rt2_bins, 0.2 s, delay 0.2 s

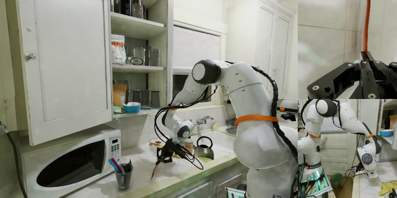R 481 -285 31, 56 31 -77, 77 16 62, 4. Camera 179 560 541, 39 -91 -10, -92 -39 0

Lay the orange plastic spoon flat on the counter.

0 128 128 128 128 127 128 255
